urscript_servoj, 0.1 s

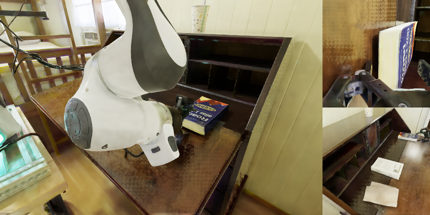R joints -47 34 -17 -123 107 116 -61, 428 -454 16, 90 3 -44, 44 2 90, 68. Camera 67 -669 284, 65 60 -47, 68 -73 0
servoj([-0.8160, 0.5928, -0.2889, -2.1400, 1.8688, 2.0191, -1.0625])
rq_move(47)

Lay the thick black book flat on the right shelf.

servoj([-0.7891, 0.5907, -0.2784, -2.1152, 1.8788, 2.0637, -1.0275])
rq_move(48)
